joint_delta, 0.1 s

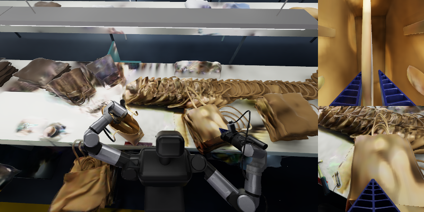R joints 70 -57 -98 -122 -138 67 -123, 241 -426 360, 77 28 -57, 35 -94 0, 0. L joints 32 128 48 -106 108 81 1, 366 370 243, 15 22 -97, 82 -57 0, 31. Camera -128 27 1292, 53 1 -85, -1 -100 -1

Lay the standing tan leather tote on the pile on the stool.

L505498497495496493496501
